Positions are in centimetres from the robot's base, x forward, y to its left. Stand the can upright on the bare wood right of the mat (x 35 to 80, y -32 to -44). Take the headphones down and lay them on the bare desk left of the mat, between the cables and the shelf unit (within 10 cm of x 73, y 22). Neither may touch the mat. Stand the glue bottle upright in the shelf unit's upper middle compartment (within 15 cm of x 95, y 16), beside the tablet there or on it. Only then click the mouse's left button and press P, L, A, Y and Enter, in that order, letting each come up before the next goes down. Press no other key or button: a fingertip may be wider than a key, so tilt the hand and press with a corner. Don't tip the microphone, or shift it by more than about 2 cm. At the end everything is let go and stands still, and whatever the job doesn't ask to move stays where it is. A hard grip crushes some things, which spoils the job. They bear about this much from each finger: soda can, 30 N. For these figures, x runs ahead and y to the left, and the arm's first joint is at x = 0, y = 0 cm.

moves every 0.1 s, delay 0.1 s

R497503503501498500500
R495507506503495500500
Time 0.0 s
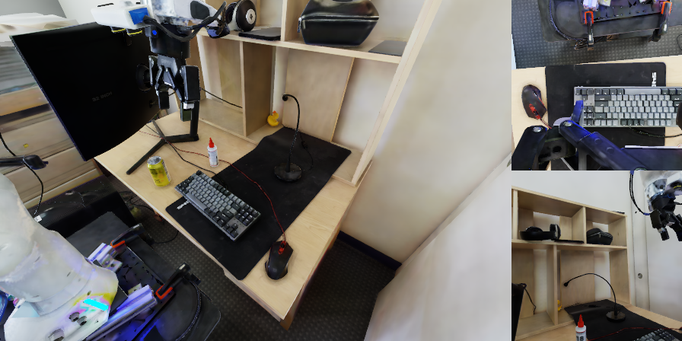C541 R458558357485597481429503570088e383490287

R487516514507488500500
R480525522510482500500
R468535531515474501500
R460542537519469501500
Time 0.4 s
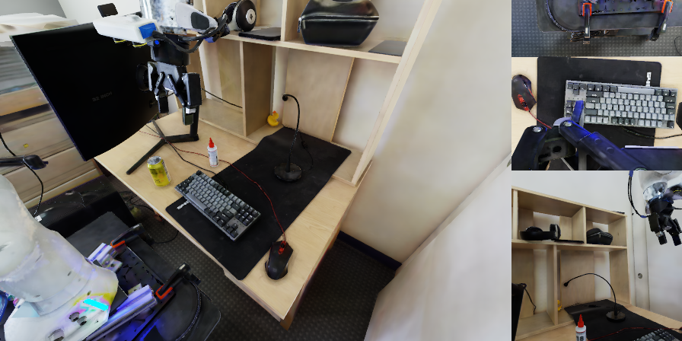C541 R456563361487598484421499562088e383490286

R455547539521466501500
R453549539522464501500
R453549539523463501500
R453549539523463501500
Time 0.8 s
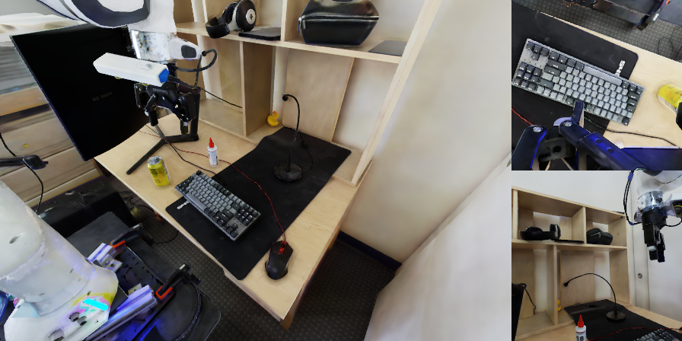C541 R445578375489599497405490531088e382491281

R454549539524463501500
R455549540523463502500
R455548539523463502500
R457547540522463502500
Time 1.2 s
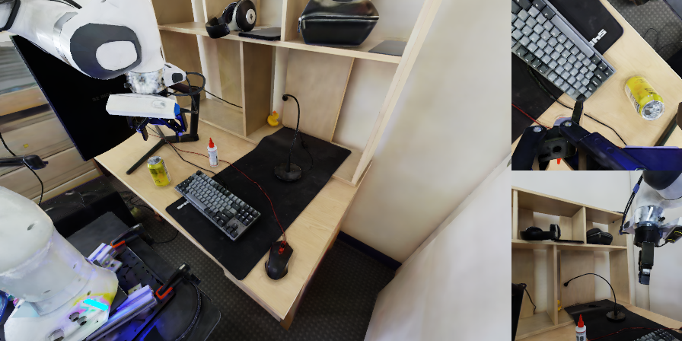C541 R430595389485598516402487486088e388492278

R460545539520465502500
R464544538519468501500
R470540535517471501500
R474537533515474500500
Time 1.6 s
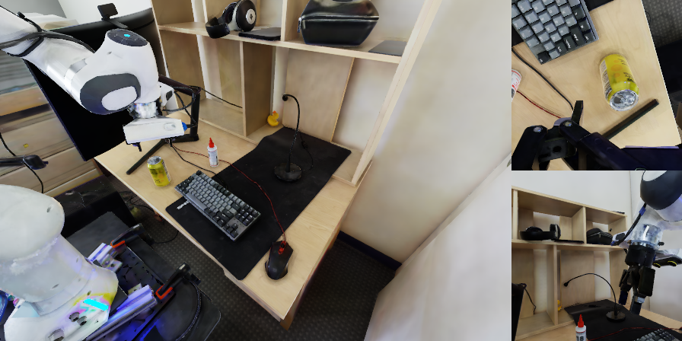C541 R418608400475593529413492451088e397490284

R481531528512478500500
R485525524510482499500
R492517520508487499500
R496510517506491499500
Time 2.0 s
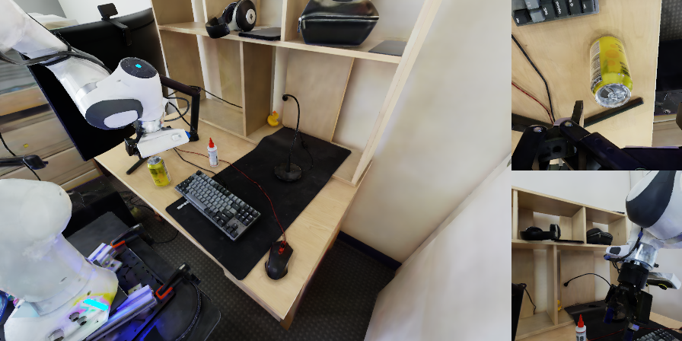C541 R411617405468589532424496435088e404489294

R500504514504495499500
R502500511503497499500
R503498509503499499500
R503498508503499499500
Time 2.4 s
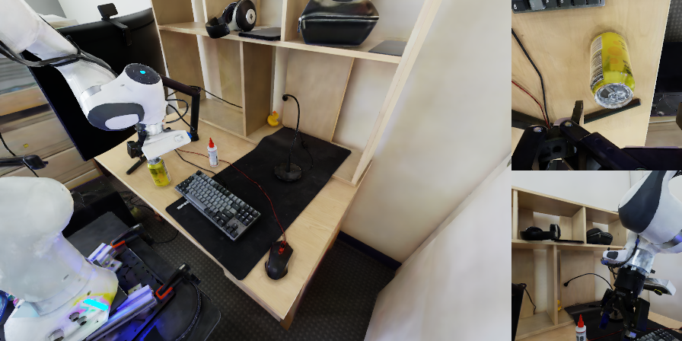C541 R410618406467589532427498432088e404489298

R502498507
R502498507
R501499506
R501499504
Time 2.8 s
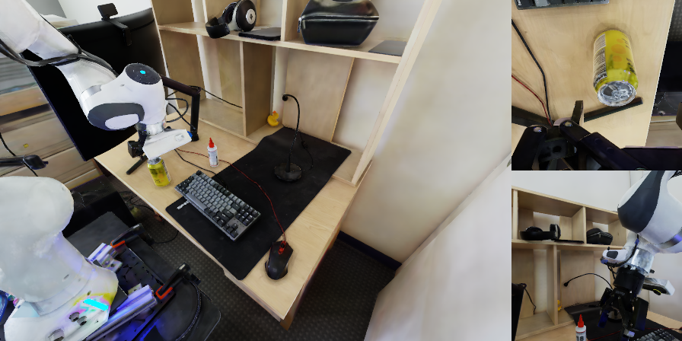C541 R411618408468589533428499431088e405489299

R501500502
hold
hold
hold
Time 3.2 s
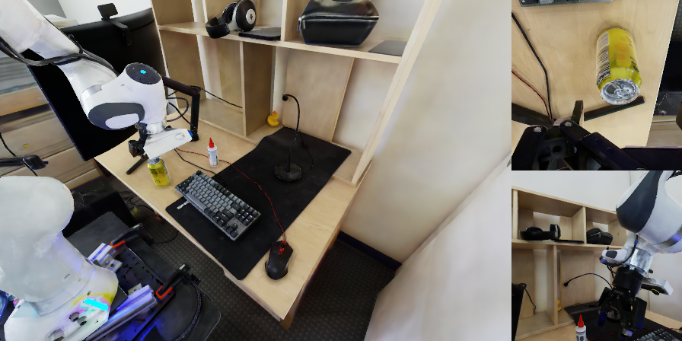C541 R411618408468588534428500431088e405489300

hold
R498503501
R497506503
R493515507
R490522510
R488532513
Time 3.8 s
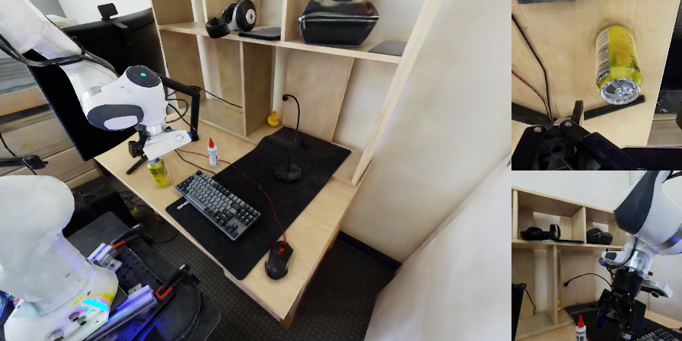C541 R409619409467588535427500431088e404489302

R487539516
R488543518
R489546519498499498500
R492543518498499497500
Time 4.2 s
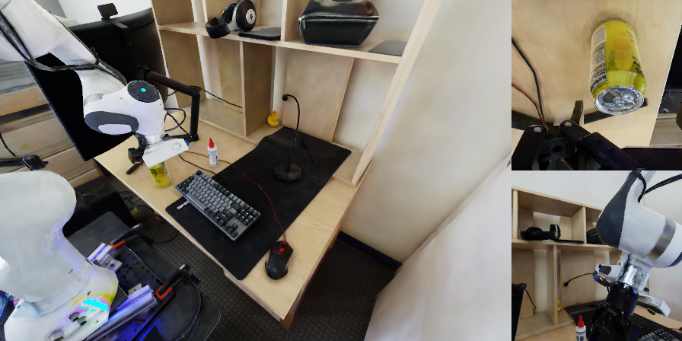C541 R403630414466587536427500432088e399490318

R493539516
R492530513
R492522511
R493513508
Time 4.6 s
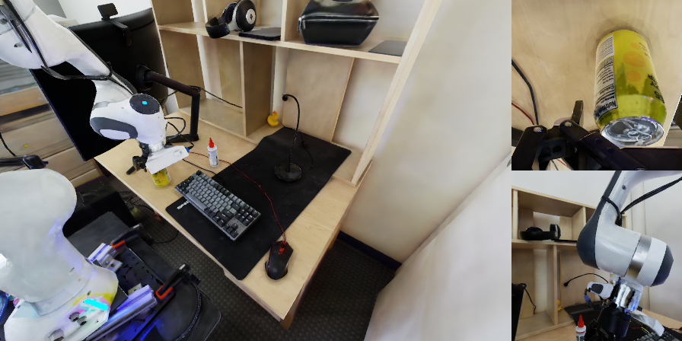C541 R402641417470589534427502431088e392493331

R494506505
R494502503500500503500
R494499502500500503500
R494499501500500503477
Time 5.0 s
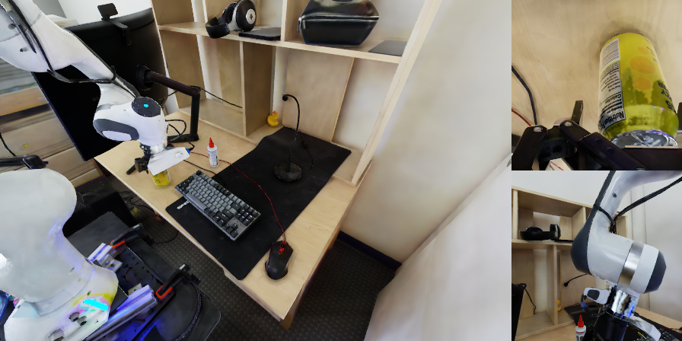C541 R403642418470589534427502431088e390494335

R494499501500500503477
R495499500500500503480
R497499500500500502489
hold
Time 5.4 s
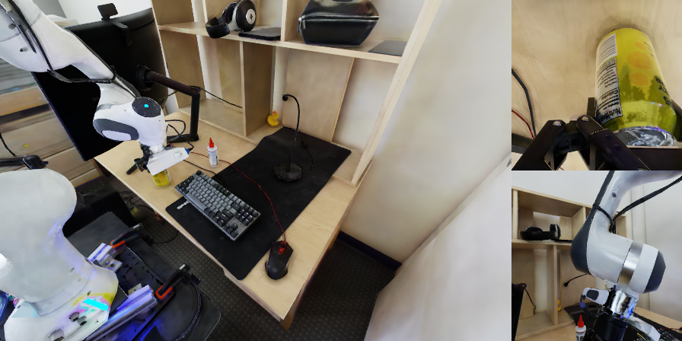C541 R401642419468589534428501431065e390494335

hold
hold
hold
hold
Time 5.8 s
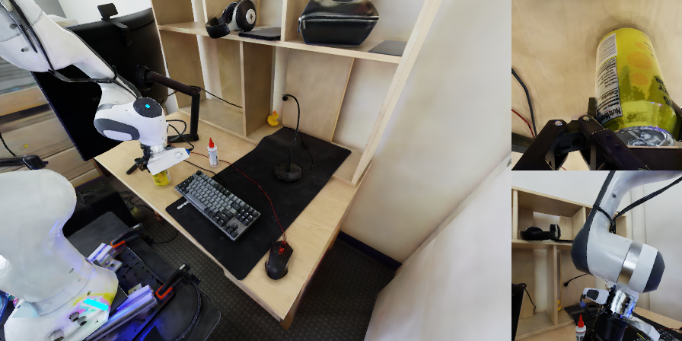C541 R401642419468588534428500431065e391494334

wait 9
R500494499
R500489499
R500475499
R500463498
R501455498
R503451497
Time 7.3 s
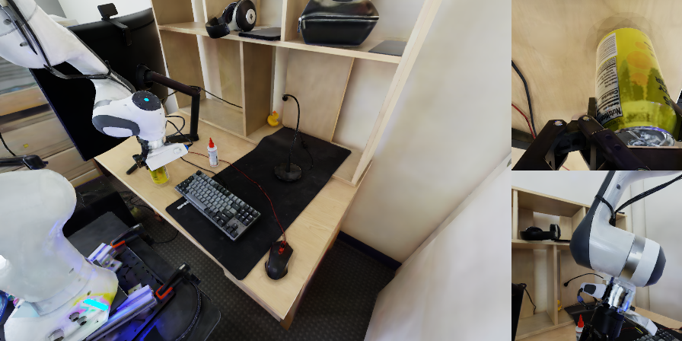C541 R400636420467589532429499430065e393492329

R504459496502502500500
R504468495502502500500
R504481494
R504491495
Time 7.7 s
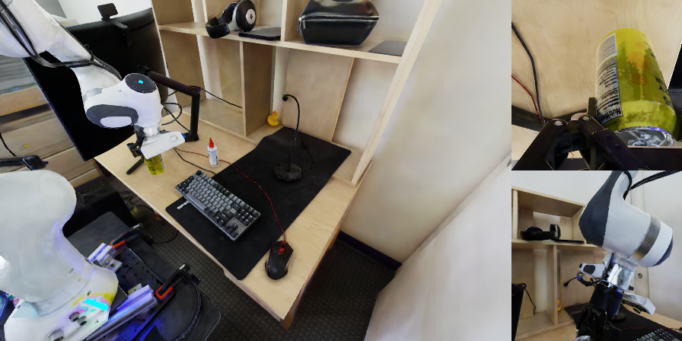C541 R400625420466588533429499430065e398489319

R505497496
R505499498
R506500499
R506499499
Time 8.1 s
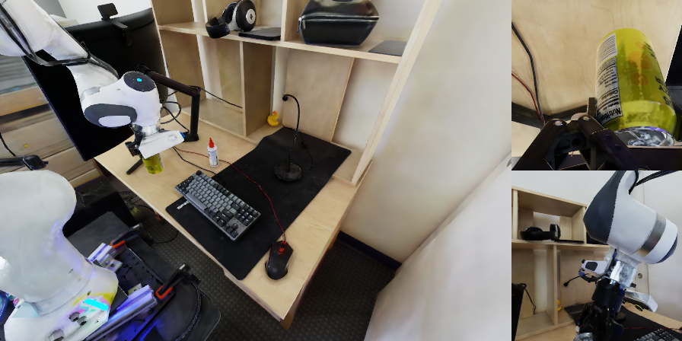C541 R400625419466588533429499430065e399489316

R505499499
R503499499
hold
hold
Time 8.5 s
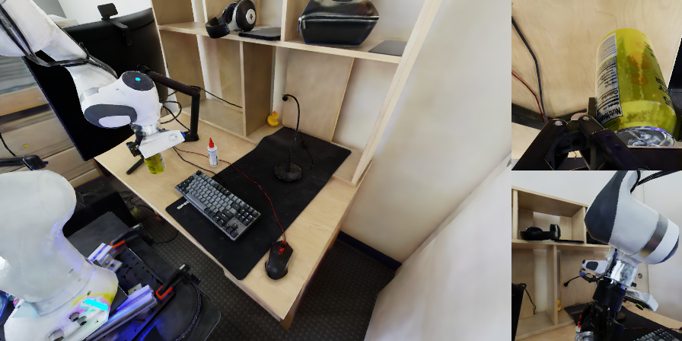C541 R401625418468588534428500431065e399489316

hold
hold
hold
hold
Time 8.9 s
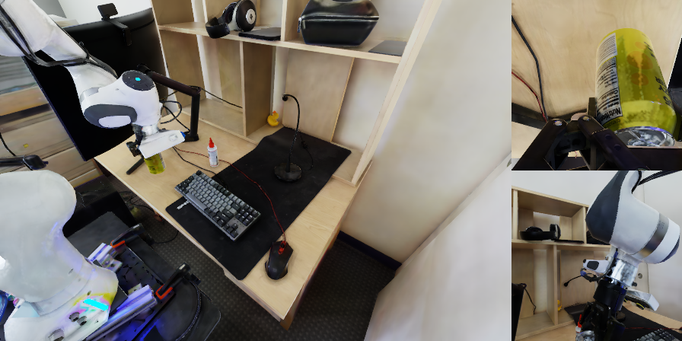C541 R401625418468588534428500431065e400489315

hold
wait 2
R506500499500502500500
R512499497500504500500
R530497491500508500500
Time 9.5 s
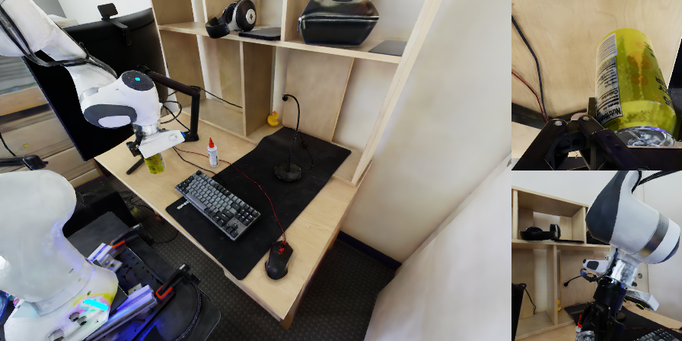C541 R402625418468588534427500432065e400489315

R545494486500511501500
R565491478500516501500
R578488473501520501500
R585486470501522501500
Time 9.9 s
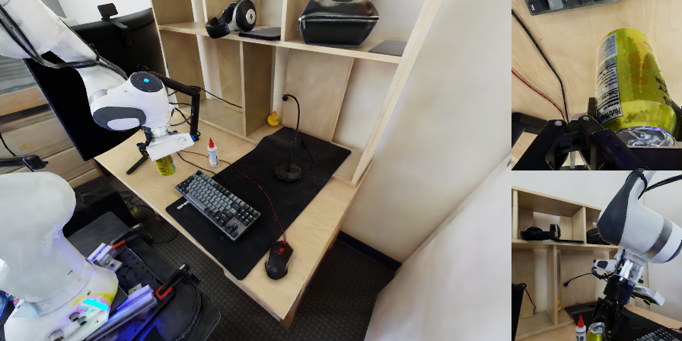C541 R420624413475589537418501443065e403489311

R587485469502523502500
R587485469502523502500
R587487470501523501500
R587490471501523501500
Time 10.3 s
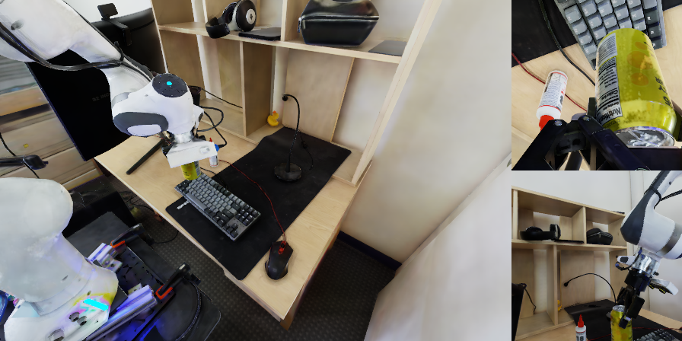C541 R447621403485589544406501466065e407489304

R589491473500523501500
R592494475500523501500
R594497475499523501500
R596502475498523502500
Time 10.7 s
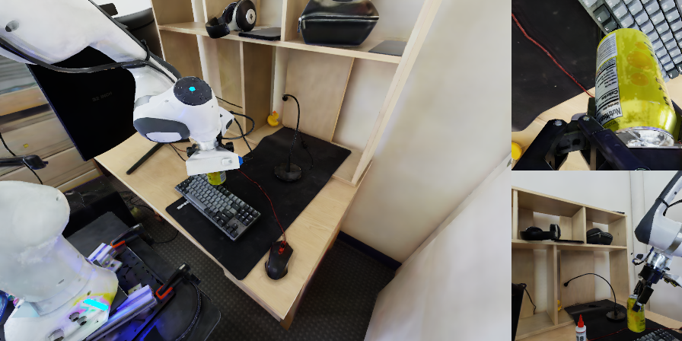C541 R473617393497587548400501490065e408489303

R597505477498523502500
R599509477498522501500
R600512478497521500500
R602515478497520500500
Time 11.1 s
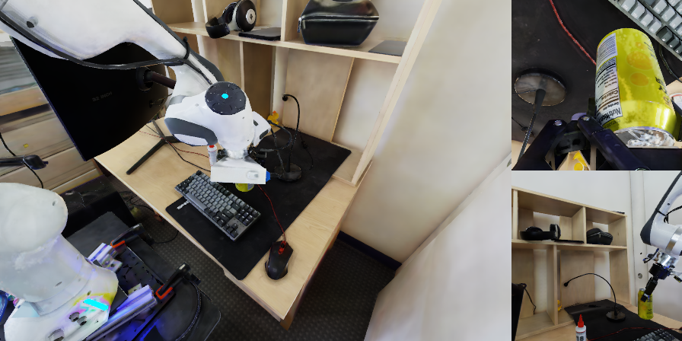C541 R500617383508587549402499518065e411491314

R602518478497520500500
R603521479497520500500
R603523479497520500500
R597524483498520501500
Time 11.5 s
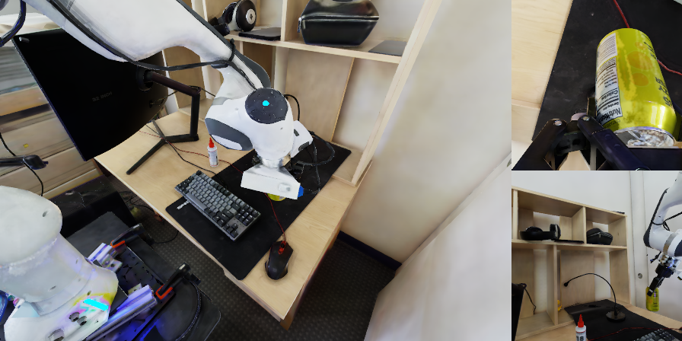C541 R525618374518588545407500538065e417496329

R592525486499519501500
R576531492499515502500
R561536496500512502500
R541548502501507502500
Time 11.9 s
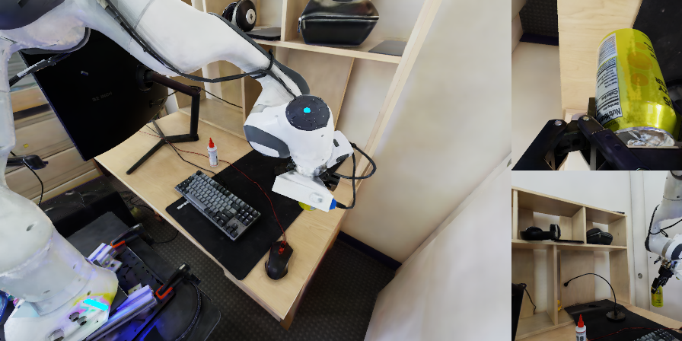C541 R551622365528588537418502557065e429508342

R527558506501504502500
R516557507
R512551507
R511541506
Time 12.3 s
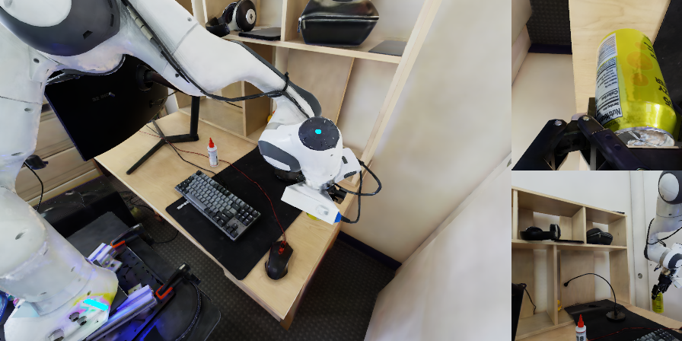C541 R555635365527589536420500561065e436516347

R510532506
R510523505502498499500
R509517505502498498500
R508513505502498498500
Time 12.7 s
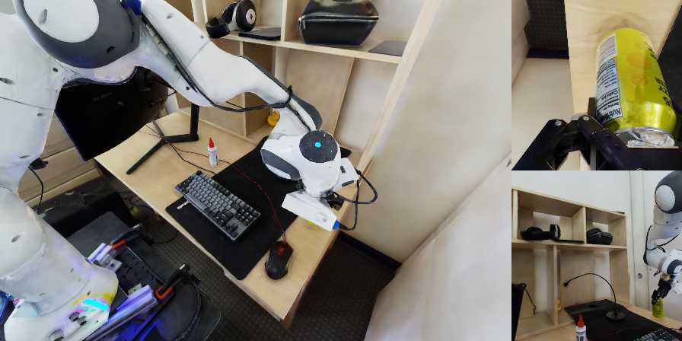C541 R556640365527590535420500561065e439520349

R507512505502498499500
R506512504
R506513504
R505512503
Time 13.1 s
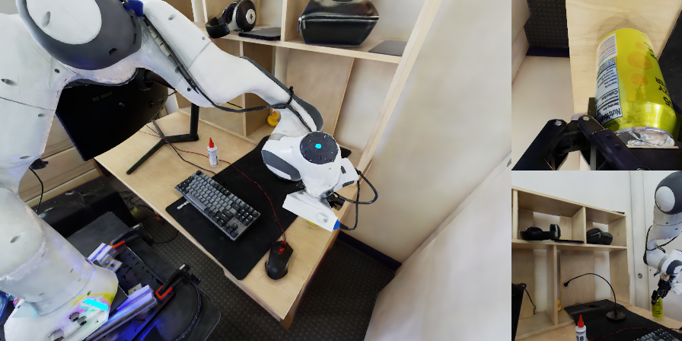C541 R556640366527589537420500560065e440521349

R504509502
R503505502
R501501502
hold
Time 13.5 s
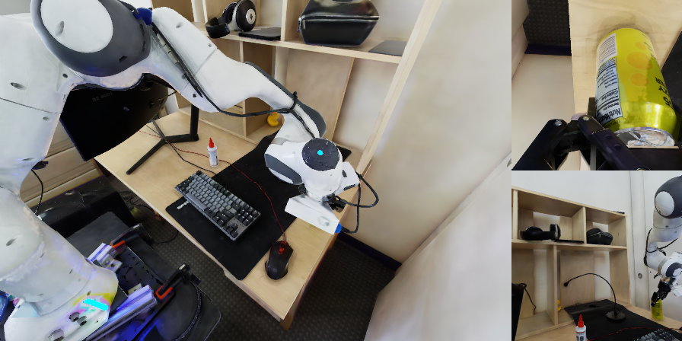C541 R558643366528589537420500559065e441523349

R498500500
R497500500
R497500500
R497500500
R497500500
R497500500
R497500500
R498500500
R498500500
R498500500
R498500500
R498500500501500500523
R498500500500500500523
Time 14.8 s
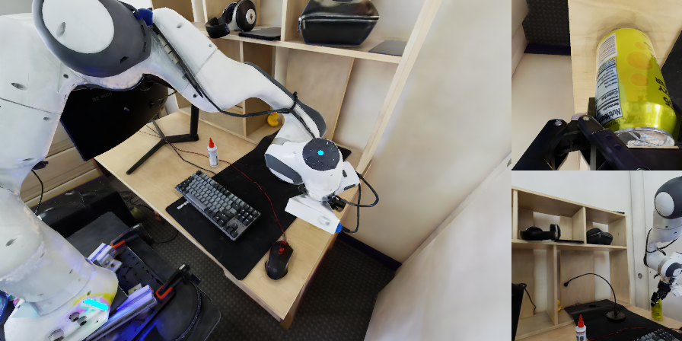C541 R558643366527589538419500559067e442523349

R499500499500500500520
R501498499500501499512
R502497499
R502497499
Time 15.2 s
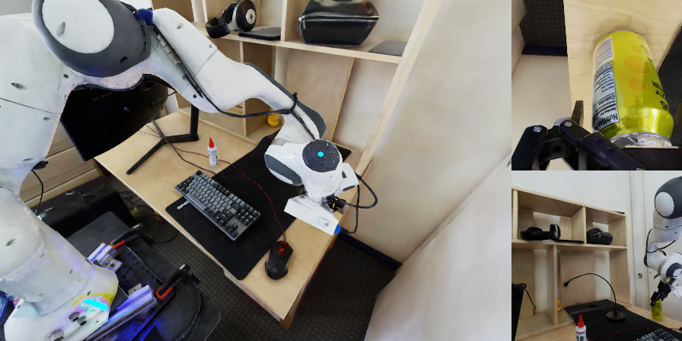C541 R557643366527589538419499559088e442523349

R501498499
R501498499
R501498499
R501498499
R501498499
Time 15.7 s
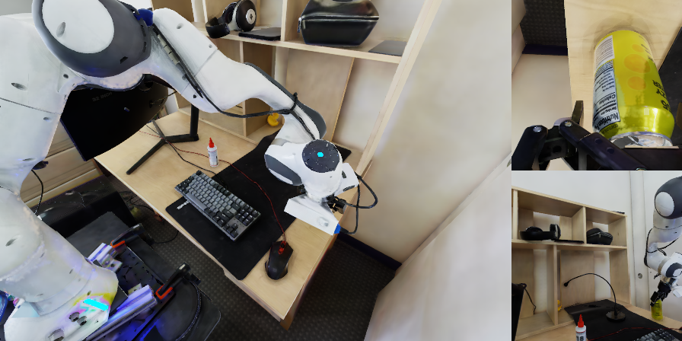C541 R557643366527588538420499559088e442523349

hold
R498493498
R495487496
R489470490
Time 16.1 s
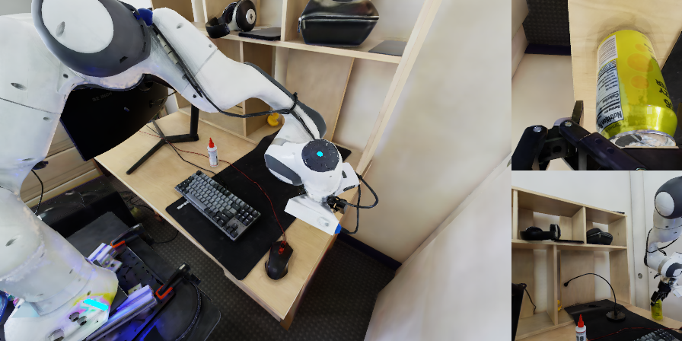C541 R558643366528588538420500560088e441522348

R483455484
R472441488499497500500
R462432496500495500500
R450429515501493500500
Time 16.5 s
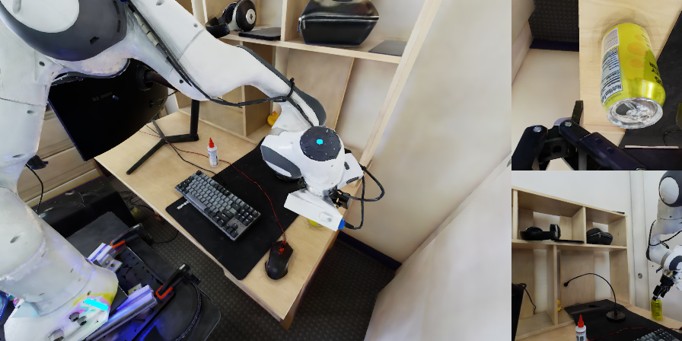C541 R556631362530588537419503558088e436514344

R441429530501492499500
R436431540501491499500
R434432544501490499500
R438438540502490499500
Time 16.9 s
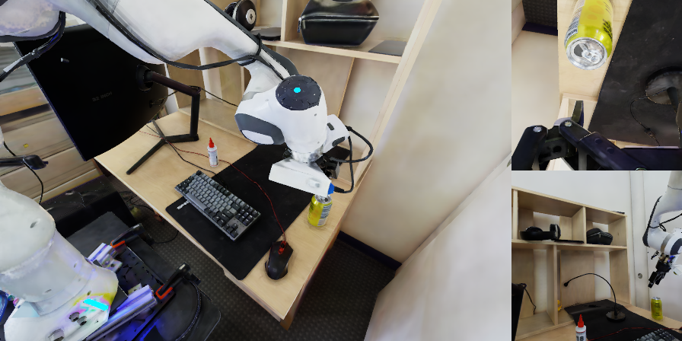C541 R541607374529587540413507549088e421499331

R444443534503491499500
R450449528503492499500
R454452525503493499500
R453448529503493499500
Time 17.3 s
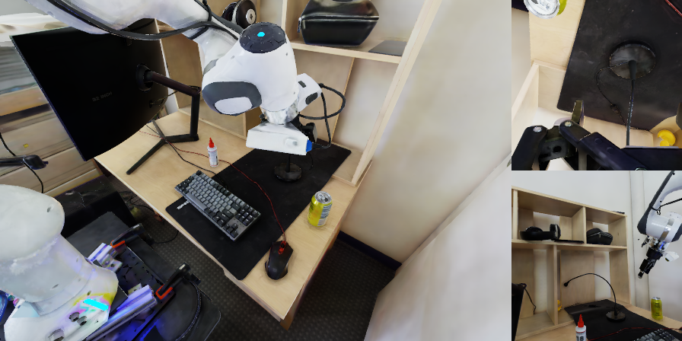C541 R528592384528586543409509541088e412491315

R450443534503492498500
R447436538502491497500
R446433538502491497500
R446435538500491497500
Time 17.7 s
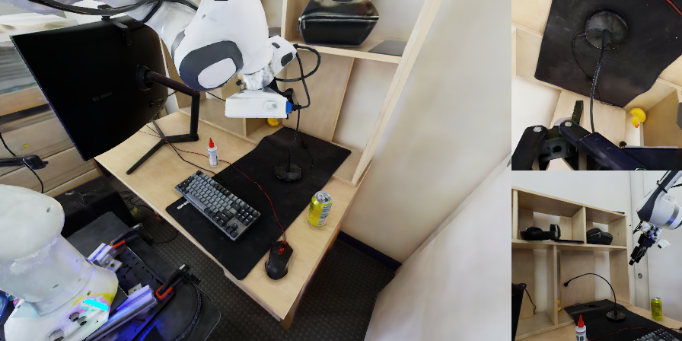C541 R512572400527583550405513529088e406489298

R447438538499491498500
R450442541498491498500
R454445545497491497500
R458449551496491497500
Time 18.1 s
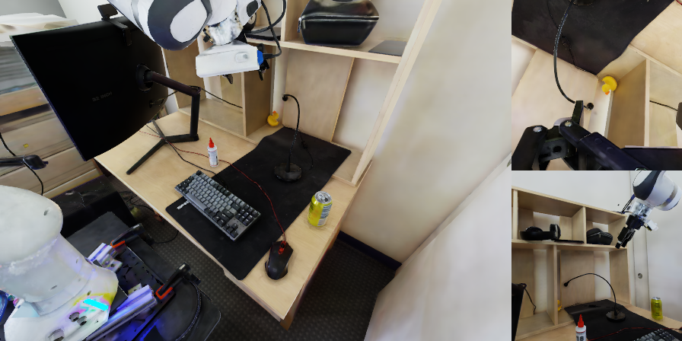C541 R494551415524579556403517517088e402489291

R460453557495491497500
R463458564495491497472
R467462570495492496472
R471468577494492495475
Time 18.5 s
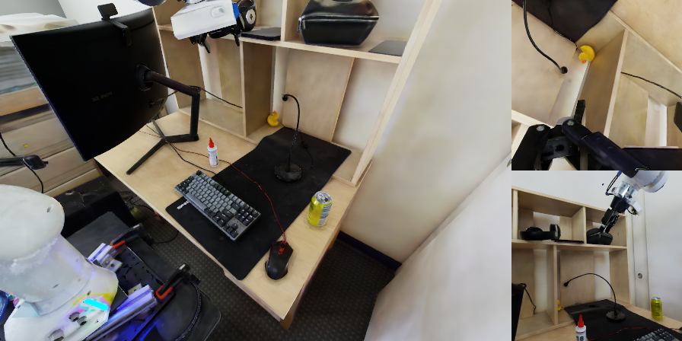C541 R478534433519577561402522504076e401489295

R473473584494492495484
R476479590494492496494
R477482594495492496500
R480487598495492495500
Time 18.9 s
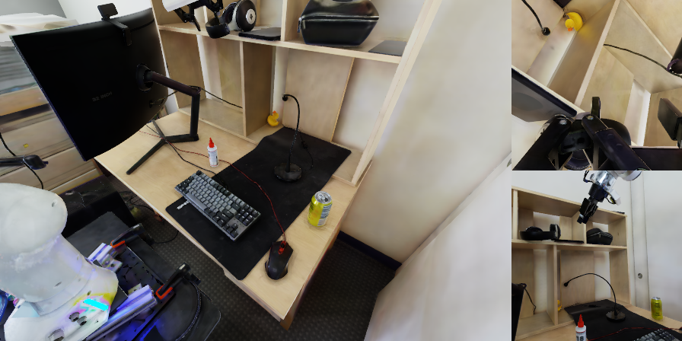C541 R466524456517576563404527493060e402489310

R481490601495491495500
R483494600495491495500
R485496599495491495500
R490500585496493495500
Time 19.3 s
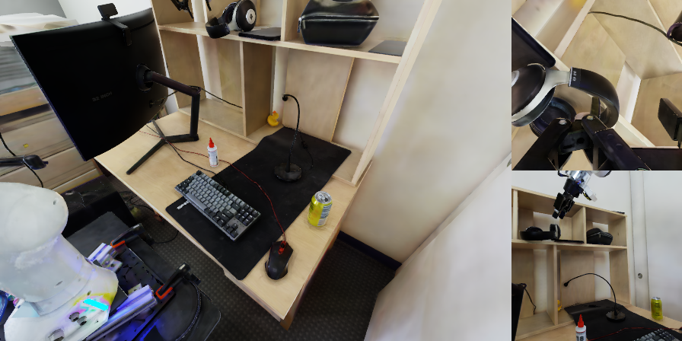C541 R457519482513576564407531482060e402494331

R495502573496494495500
R501505553496496496500
R505506537496498497500
R507507523496500499500
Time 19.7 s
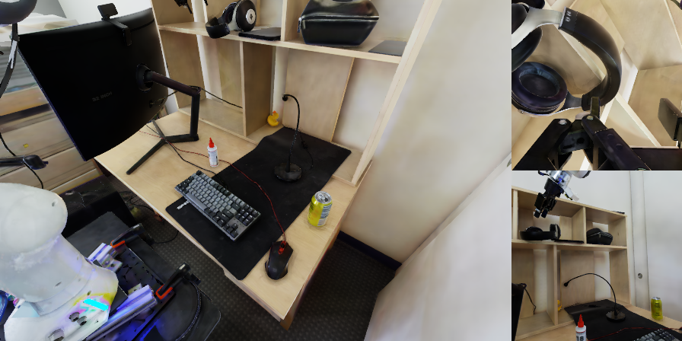C541 R453517497512575565409534477060e403502347

R507508514496500500500
R506509509496501500500
R506510506496501500500
R505511505496501500500
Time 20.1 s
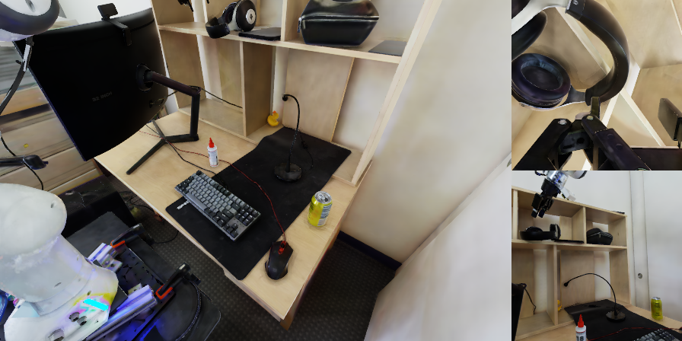C541 R454516501512575565410535476060e405506352

R505513504496501500500
R505510505
R503504504
R501498502
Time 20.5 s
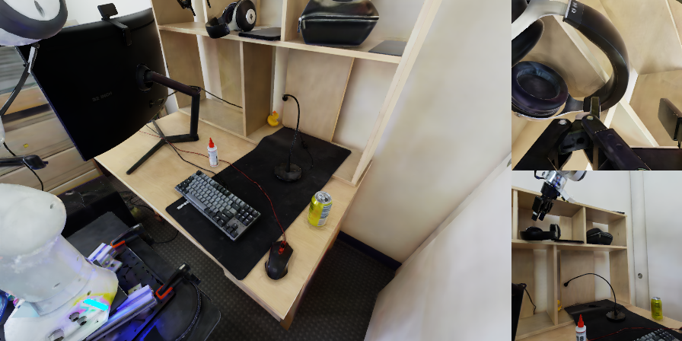C541 R455520502512577562410534475060e406507354

R499495500
R499495498
R500497498
R500500498
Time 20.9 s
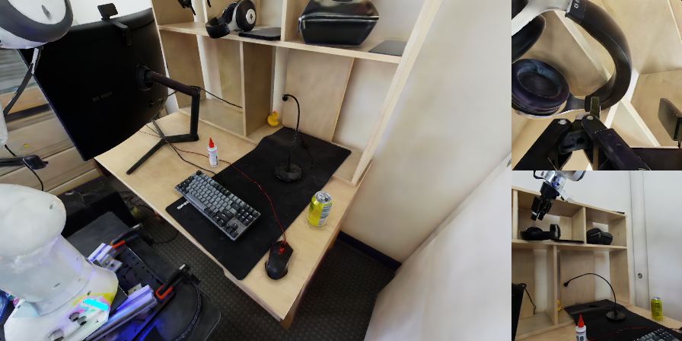C541 R455519503513577562410535475060e406509356

R501501498
R501501498
R501501498
R500501498
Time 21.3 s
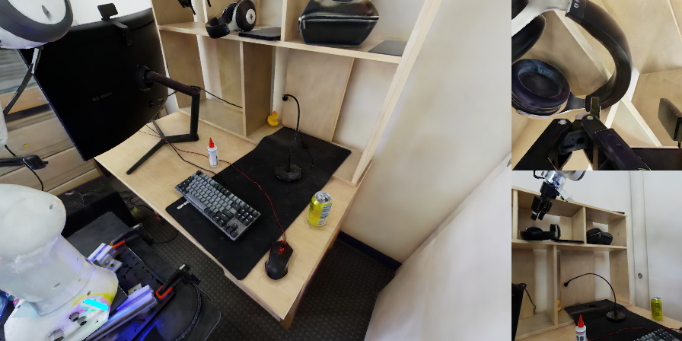C541 R455519502513577562409535476060e406509356

R500501498
R500501498
R500501498
R500501498
R500501498
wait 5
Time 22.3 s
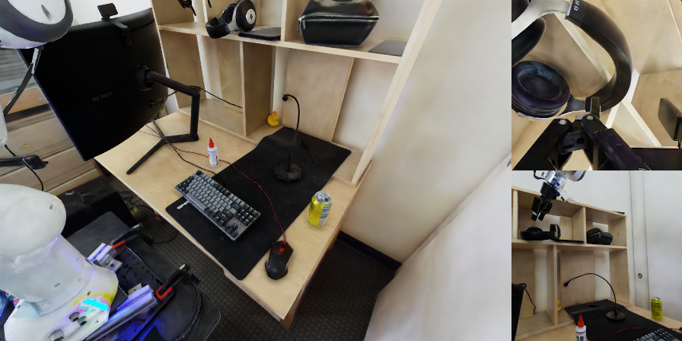C541 R455519502513577562409534476060e406508355

hold
hold
hold
hold
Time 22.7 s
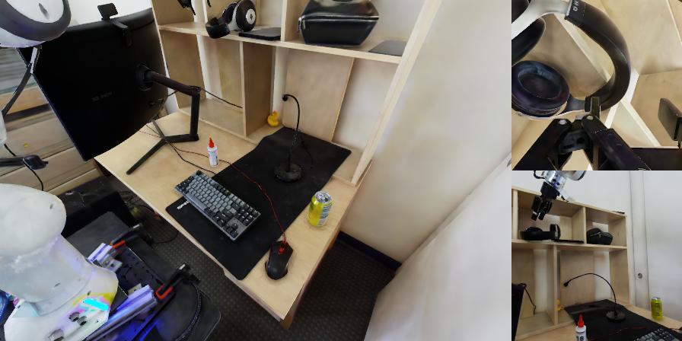C541 R455519502513578562409534476060e406508355

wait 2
R501506505
R501511508500502500500
R503526519
R505538529501504500500
R507543537502503499500
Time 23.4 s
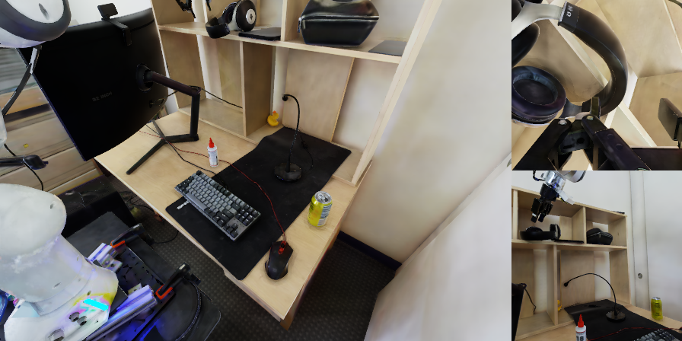C541 R455524503513579561409533476060e406510357

R509543540502502499500
R508533536
R507521531503501500500
R507508524504501500500
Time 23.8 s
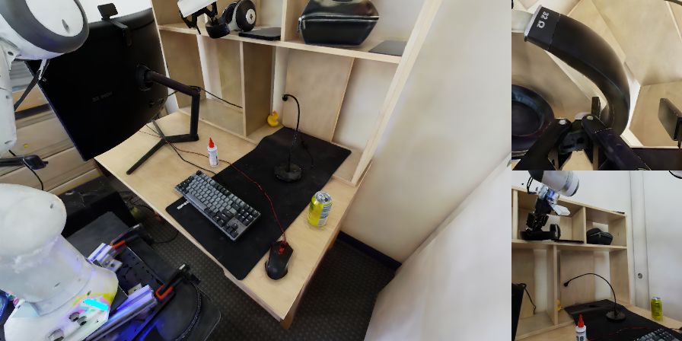C541 R456538511515579559409534477060e406515362

R506500518504500500500
R505496514504500501500
R504496512503500501500
R504497511503500501460
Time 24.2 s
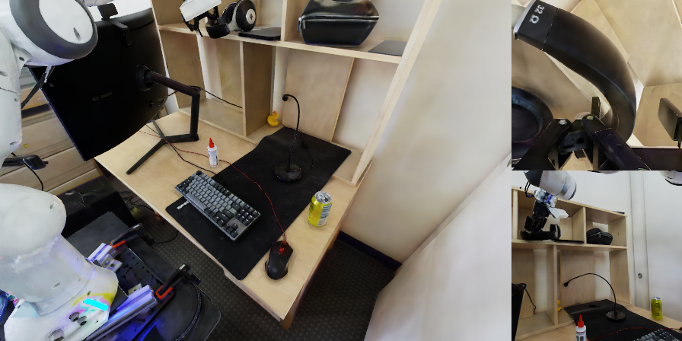C541 R457538512516579560409535478060e407517364

R503499511503500501460
R502499510502500501460
R501495508502499501460
R499492506502499501461
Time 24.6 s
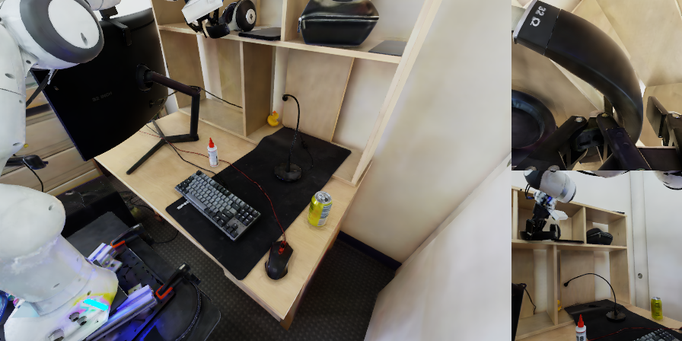C541 R458540514516578560409535479030e408520366

R497492502502499501470
R497494500501499500475
R497494498500499500475
R497495497500499500475
